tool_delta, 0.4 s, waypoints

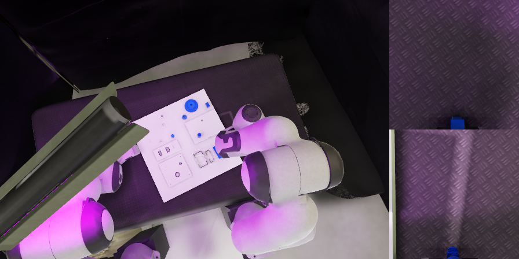R 199 1223 257, 1 100 -1, 90 0 43, 12. L -321 1232 125, 0 100 0, 89 0 45, 9. Camera 1257, 0 98 21, 100 0 0

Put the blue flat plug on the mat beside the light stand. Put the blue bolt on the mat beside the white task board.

R508501508501501498488 L500500500500500500491
